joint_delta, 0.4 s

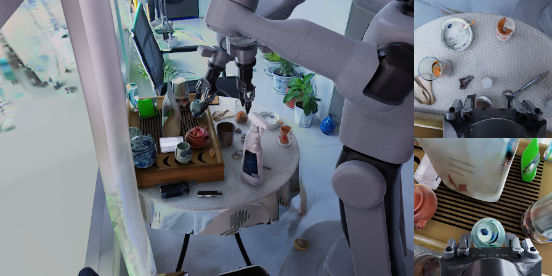R joints -139 -79 76 64 99 -28 -21, 628 31 101, 21 37 -91, 87 -49 0, 56. L joints 129 72 -88 -94 -36 23 55, 443 -4 161, -1 -9 -100, -79 61 -5, 46. Camera -102 963 867, 47 -64 -61, -81 -59 -1

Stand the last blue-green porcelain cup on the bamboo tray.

R485486501480505500505480 L500500500500500500500502
